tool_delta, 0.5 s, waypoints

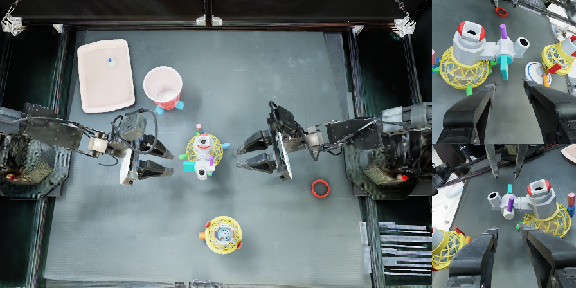R 61 778 184, -94 29 -17, -6 35 93, 24. L -102 793 173, 88 44 -15, 4 -39 -92, 29. Camera 934, 1 96 27, 100 -1 0

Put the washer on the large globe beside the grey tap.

R500500500500500500504 L502499499500501499501
